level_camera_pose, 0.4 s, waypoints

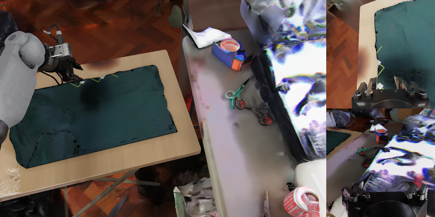R 554 707 330, -41 58 71, 85 -5 53, 88. L -299 819 668, 25 87 42, 22 37 -90, 41. Camera 940, 0 84 54, 100 0 0
R638677333459558571585495553088 L425705417525587542522537410041

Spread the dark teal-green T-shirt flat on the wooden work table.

L426705417525587542521537410042
